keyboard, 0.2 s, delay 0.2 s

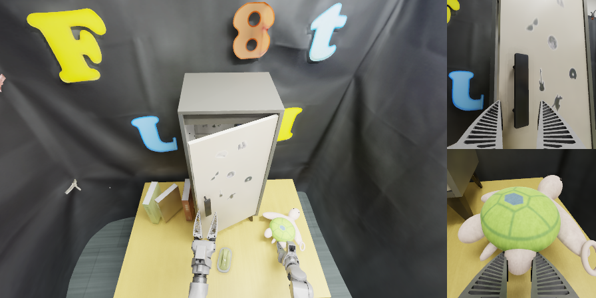R 368 1304 487, 8 68 72, 99 1 -12, 43. L -67 907 470, 7 -18 98, 100 0 -7, 68. Camera 1400, 1 71 70, 100 -1 0

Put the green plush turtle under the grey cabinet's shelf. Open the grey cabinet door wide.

R> a37 r4 s27 q7 x43 L> a24 f13 s10 e6 x18
